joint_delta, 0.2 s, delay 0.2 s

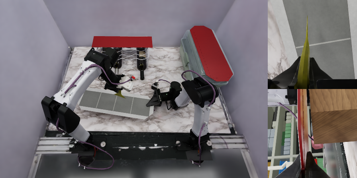R joints 19 121 31 78 -78 81, 219 -48 76, -13 99 -4, -4 -5 -100, 3. L joints -28 94 95 -86 30 84, 247 122 204, -16 -47 -87, -93 37 -3, 7. Camera -110 43 852, 49 -1 -87, -1 -100 0

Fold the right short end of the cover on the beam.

R499458520470510515497 L501511510490502501493
